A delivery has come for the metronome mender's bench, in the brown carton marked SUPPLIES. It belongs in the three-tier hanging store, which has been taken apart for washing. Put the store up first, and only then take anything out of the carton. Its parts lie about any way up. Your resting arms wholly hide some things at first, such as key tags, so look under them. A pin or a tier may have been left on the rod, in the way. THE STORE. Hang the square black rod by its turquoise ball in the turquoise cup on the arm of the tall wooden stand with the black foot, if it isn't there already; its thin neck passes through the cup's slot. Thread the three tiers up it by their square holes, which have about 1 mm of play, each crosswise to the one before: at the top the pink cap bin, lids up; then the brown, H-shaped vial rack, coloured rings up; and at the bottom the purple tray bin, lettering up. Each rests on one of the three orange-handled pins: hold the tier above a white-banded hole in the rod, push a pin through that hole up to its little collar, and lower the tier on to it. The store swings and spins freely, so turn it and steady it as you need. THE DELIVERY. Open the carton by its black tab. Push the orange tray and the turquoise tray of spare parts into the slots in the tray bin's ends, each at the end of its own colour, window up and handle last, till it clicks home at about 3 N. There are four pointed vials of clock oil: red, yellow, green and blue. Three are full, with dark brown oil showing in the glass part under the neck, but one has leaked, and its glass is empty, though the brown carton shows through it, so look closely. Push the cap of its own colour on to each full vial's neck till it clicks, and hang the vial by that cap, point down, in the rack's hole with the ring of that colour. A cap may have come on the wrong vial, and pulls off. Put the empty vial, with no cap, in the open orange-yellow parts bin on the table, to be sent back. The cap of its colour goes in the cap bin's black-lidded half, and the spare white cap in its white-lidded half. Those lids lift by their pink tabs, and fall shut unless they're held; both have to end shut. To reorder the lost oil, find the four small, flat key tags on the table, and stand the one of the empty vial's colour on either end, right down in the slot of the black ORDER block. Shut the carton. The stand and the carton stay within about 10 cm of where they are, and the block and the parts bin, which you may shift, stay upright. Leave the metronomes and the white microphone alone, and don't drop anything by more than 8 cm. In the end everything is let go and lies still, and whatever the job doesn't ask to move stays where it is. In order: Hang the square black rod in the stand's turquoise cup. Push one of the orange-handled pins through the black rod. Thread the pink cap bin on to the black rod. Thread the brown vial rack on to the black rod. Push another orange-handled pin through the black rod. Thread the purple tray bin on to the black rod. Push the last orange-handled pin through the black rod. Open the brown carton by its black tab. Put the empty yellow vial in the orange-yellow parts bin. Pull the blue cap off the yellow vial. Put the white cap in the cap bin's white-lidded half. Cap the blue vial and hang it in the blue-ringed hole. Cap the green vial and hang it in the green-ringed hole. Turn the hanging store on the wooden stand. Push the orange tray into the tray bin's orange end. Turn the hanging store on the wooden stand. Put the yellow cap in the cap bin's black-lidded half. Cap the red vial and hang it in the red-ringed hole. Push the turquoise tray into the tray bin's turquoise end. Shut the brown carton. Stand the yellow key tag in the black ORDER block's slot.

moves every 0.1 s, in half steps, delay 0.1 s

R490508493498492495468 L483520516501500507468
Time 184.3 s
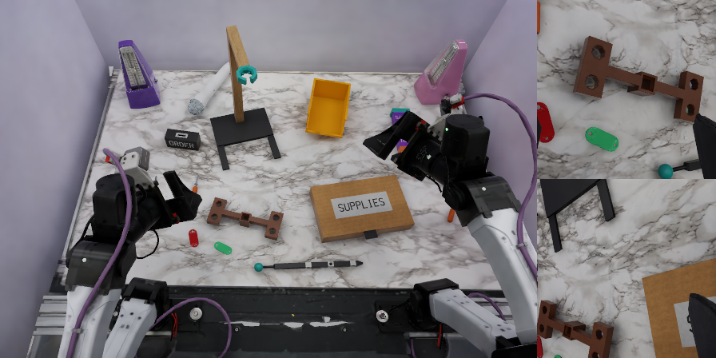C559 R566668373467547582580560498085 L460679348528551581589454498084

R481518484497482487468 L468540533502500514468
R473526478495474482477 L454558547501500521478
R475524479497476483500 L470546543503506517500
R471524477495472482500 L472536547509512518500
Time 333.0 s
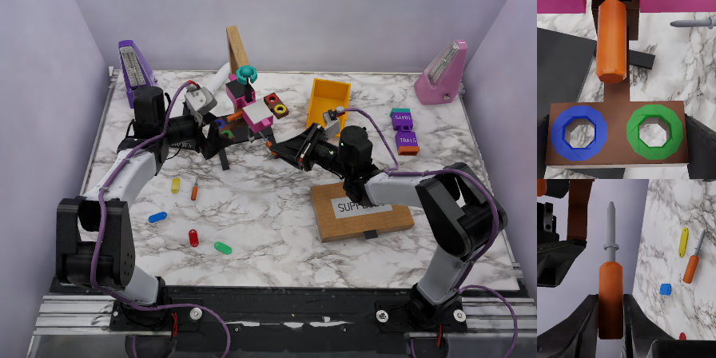C559 R508690388417511554522596514013 L480685397582529550552501415070

R479516516497496496490
R477516515496496498490
R481520515
R483520512496496498490
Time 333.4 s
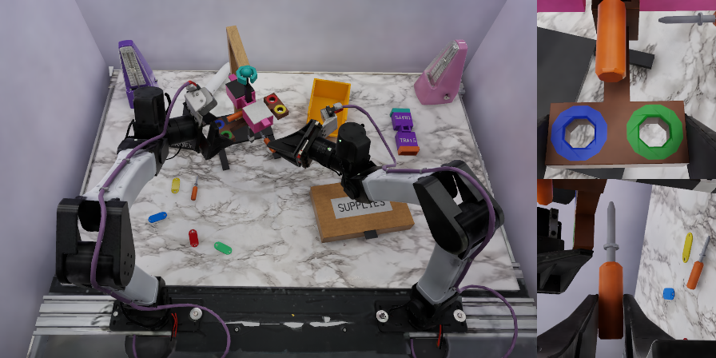C559 R507689390416511554522596515013 L480685397582529550552501415070

R487520509495496497490
R487518507496496498490
R487516507
R487516507
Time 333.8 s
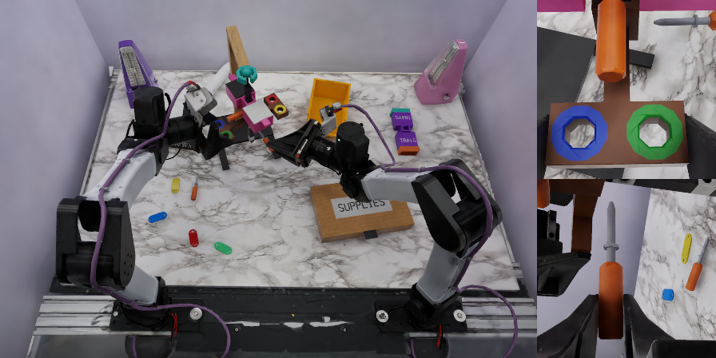C559 R507689390416511553522596515013 L480685397582529550552501415070

R488516505
R493510501
R496504498
hold
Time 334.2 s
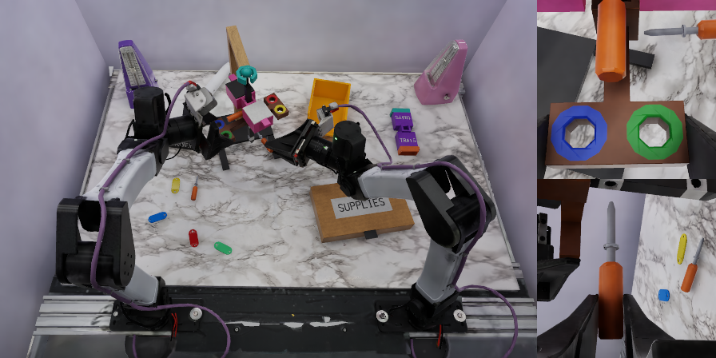C559 R506691391416512552522597514013 L480685397582529550552501415070

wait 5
R496502503500504500490
R494500504500508500490
R490500506502510501490
R490502511502514501490
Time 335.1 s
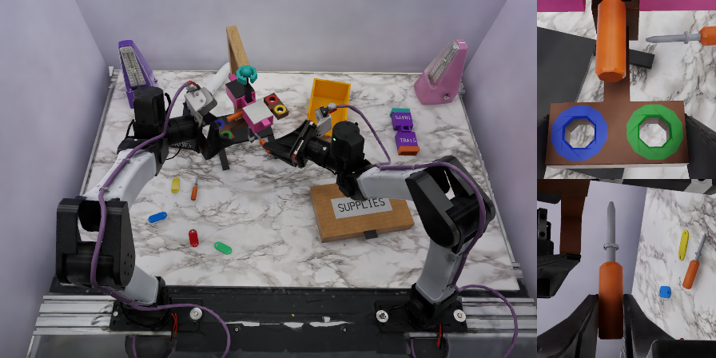C559 R504691390415512552522597514013 L480685397582529550552501415070

R497500514504514502490
R503500517504512502490
R505494516504510502490
R506492514505508503490
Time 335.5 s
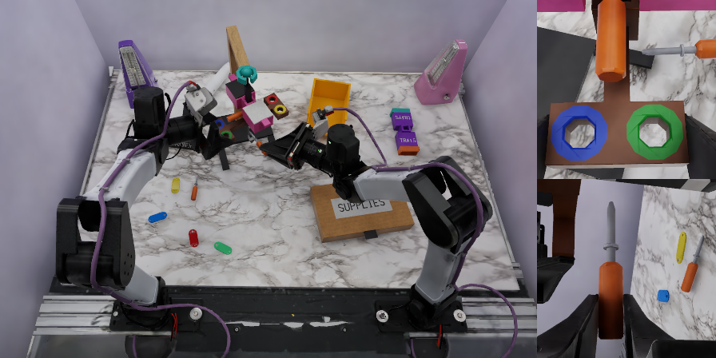C559 R503693390417513553523596513013 L480685397582529550552501415070

R507492513505508503490
R505490512505508503490
R505492512505506503490
R505494507
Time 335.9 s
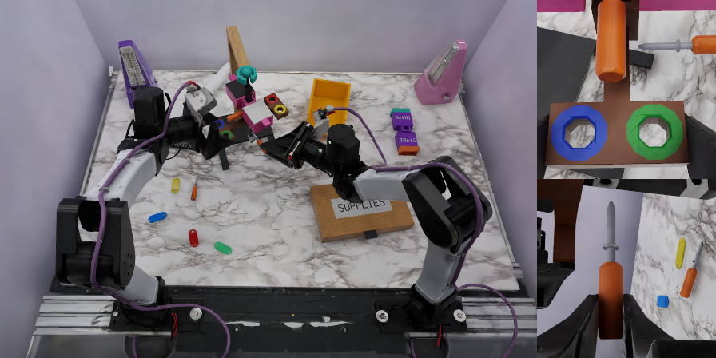C559 R503692391418512555523596513013 L480685397582529550552501415070

R503496504
hold
hold
R503504499
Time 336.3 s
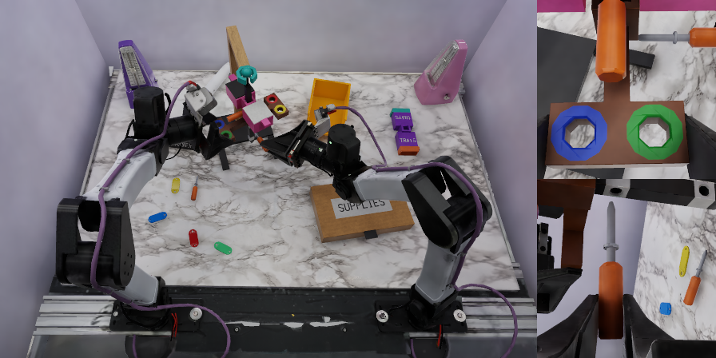C559 R503691392418510557522596515012 L480685397582529550552501415070

R503506499
R501506498
R501506498
R501506498
R501504498
R499504497
R499504497
R499502497
R501502498
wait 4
R502504501
R505506503
R505504503
R504504502
R504504502
R502504501
R502504501
R502504501
R502504501
hold
hold
hold
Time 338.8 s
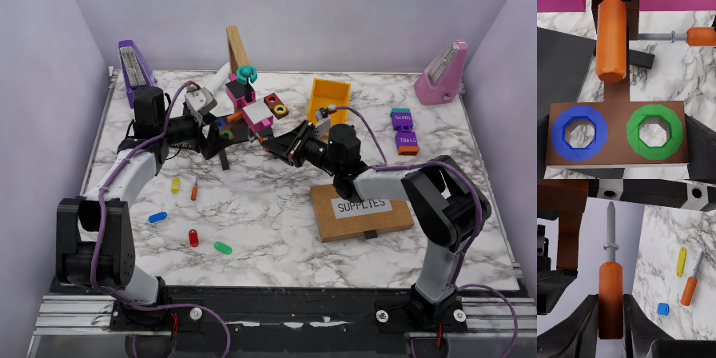C559 R504692392418511557523596514012 L480685397582529550552501415070

hold
R496500503
R496500507
R495498511
R493494514
R492488516
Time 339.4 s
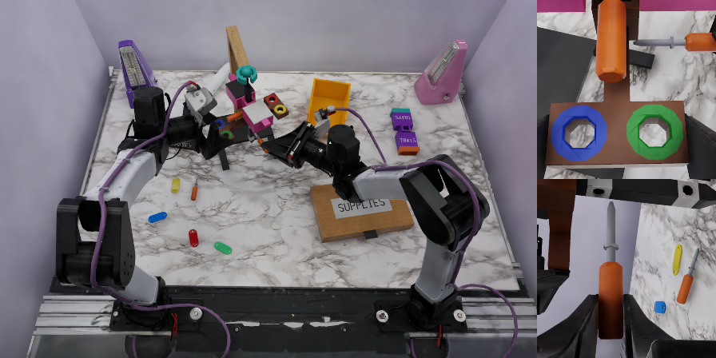C559 R503694392418512556523596513012 L480685397582529550552501415070

R490482520
R493478519
R494478517
R496480513
